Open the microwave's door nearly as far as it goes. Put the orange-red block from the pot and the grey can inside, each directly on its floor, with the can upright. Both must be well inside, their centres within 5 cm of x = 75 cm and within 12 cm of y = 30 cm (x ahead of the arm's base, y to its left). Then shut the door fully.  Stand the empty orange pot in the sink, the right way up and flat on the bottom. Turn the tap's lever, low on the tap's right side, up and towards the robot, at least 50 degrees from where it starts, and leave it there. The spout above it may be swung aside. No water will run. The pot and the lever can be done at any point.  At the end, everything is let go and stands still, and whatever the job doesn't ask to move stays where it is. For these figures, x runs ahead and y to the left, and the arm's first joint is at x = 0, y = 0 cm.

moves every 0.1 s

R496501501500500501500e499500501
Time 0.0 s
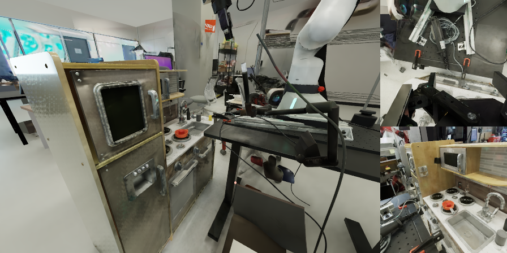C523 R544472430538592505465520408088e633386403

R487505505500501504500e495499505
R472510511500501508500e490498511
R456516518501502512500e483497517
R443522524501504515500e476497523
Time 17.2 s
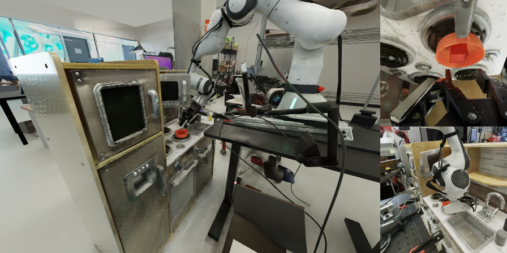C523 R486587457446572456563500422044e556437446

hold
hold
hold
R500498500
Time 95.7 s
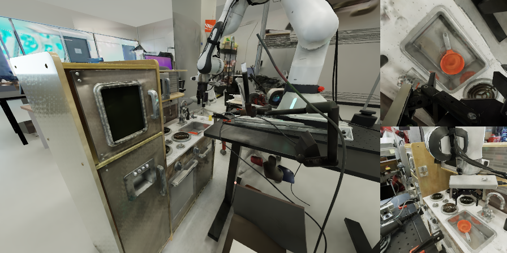C523 R518565498494600498530500405088e577412451

hold
hold
hold
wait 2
R496495496500503501494
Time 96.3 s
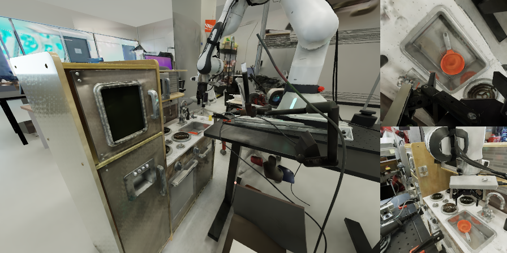C523 R518566498494600498530500405087e577412451

R493490492500506502494
R481477480500513503478
R471465469500520505483
R461450456501527506463
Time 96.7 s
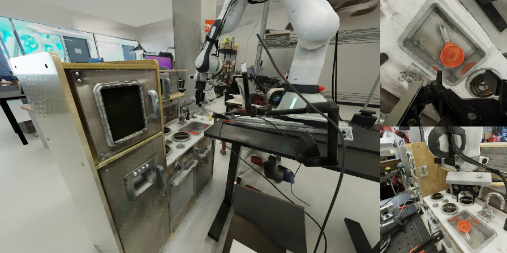C523 R511562494491600498518500402067e576411447

R457441448501532507473
R460437444501534507460
R464436444501535507463
R467441450501533506460
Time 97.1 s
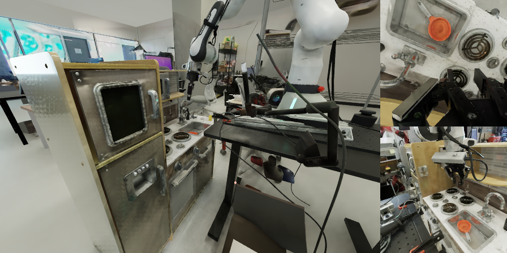C523 R494545479483598503487501401034e577404433

R469447457501531505470
R469456466501527504475
R469462473501524502485
R468468481501521501492
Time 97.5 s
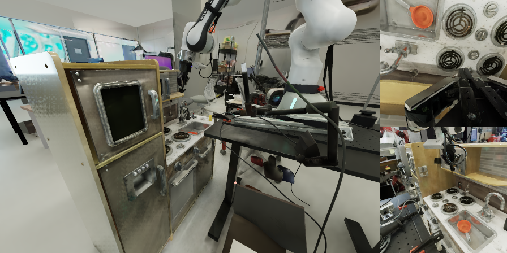C523 R482532467478597508462500407004e580400423

R467472487501518500500
R469480499501513500500
R471488509501509499500
R477497516501506498500
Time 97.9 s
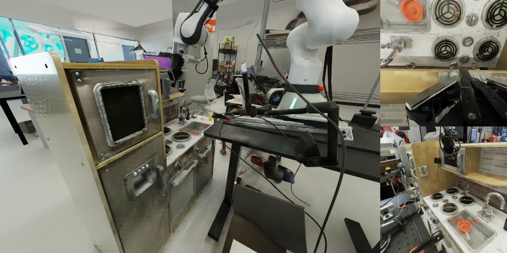C523 R472525464477597510452498412001e578400420

R481502518502504497500
R485504515501503497500
R488504512501503498500
R491503510501503498500
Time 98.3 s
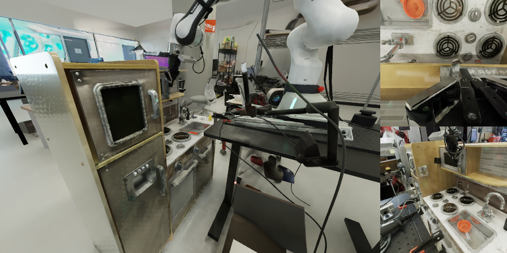C523 R469525467479597511451499413001e575403420

R490501510501503500500
R490500510501503500500
R490500510502503501500
R497500506502503501500
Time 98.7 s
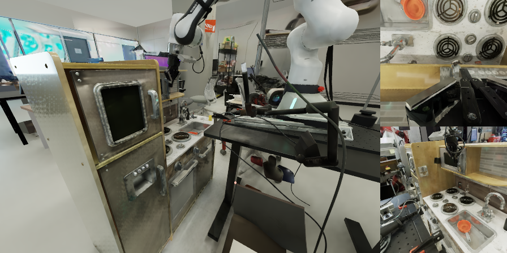C523 R469525467480598510451499413001e575403420

R504499501502503501500
R520496492502503501514
R536492483502502501514
R551486476502502501540
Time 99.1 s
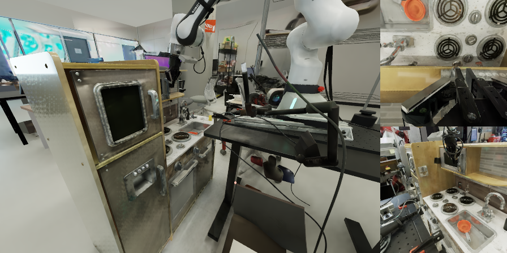C523 R471526466480597511450500413014e577402420

R561478472501502501540
R556477475500502501540
R548479479499502501540
R534485486499501501540
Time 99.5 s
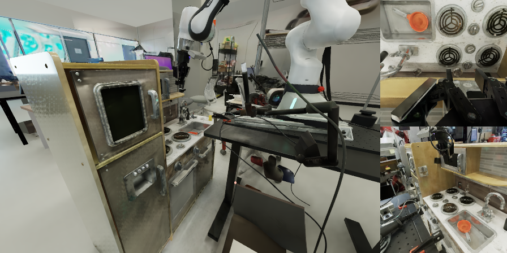C523 R483521460480597512450500413046e587395418

R523491491500501501540
R515496494501501501537
R511498496501502500528
R509499496501502500518
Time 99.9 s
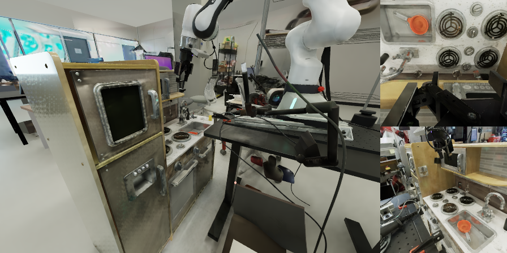C523 R486519459480597511450500413084e591393419

R508499497501502501509
R507498497
R506498498
R504497498
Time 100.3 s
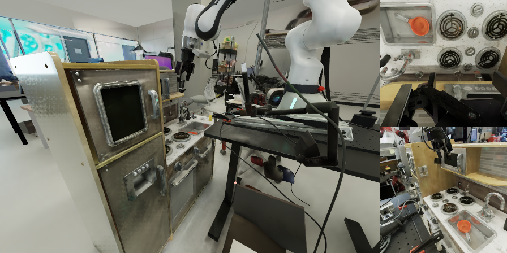C523 R487520459480597512449500414088e592392419

R502498499
hold
hold
R498501501
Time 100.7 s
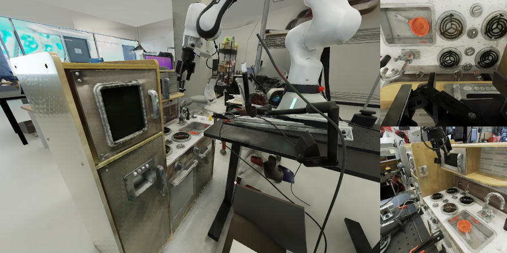C523 R488519458479597512449500414088e593392419

R498501501
R498501501
R498501501
R498501501
R498501501
R498501501
R498501501
R498501501
R498501501
R498501501
R498501501
R498501501
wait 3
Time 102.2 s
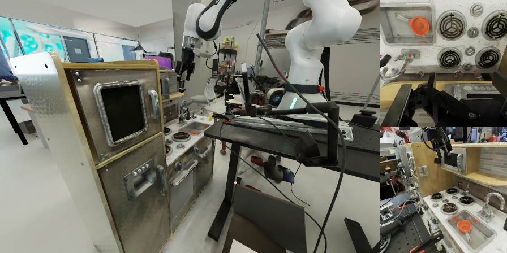C523 R488519458479597512449500414088e593392419

hold
hold
hold
hold
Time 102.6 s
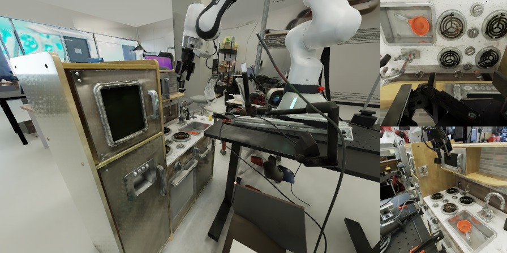C523 R488519459479597512449500414088e593392419

hold
hold
hold
hold
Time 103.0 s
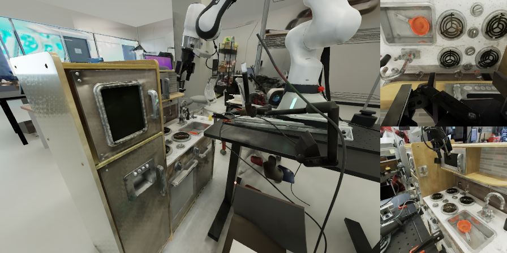C523 R488519459479597512449500414088e593392419

hold
hold
hold
hold
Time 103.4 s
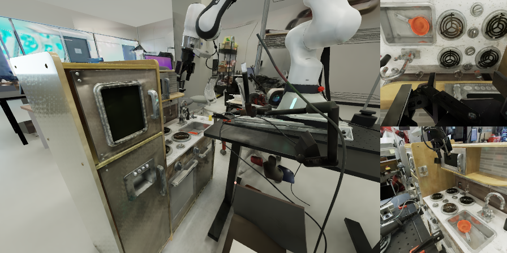C523 R488519459479597512449500414088e593392419

done
